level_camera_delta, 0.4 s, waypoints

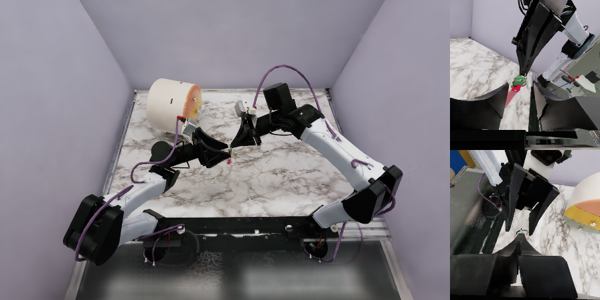R 30 557 341, -92 33 -22, -22 2 97, 2. L -2 582 333, 94 -21 26, 13 -49 -86, 56. Camera 852, 0 87 49, 100 0 0

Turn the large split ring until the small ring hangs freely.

R500499500500500501498 L504498508500493501489
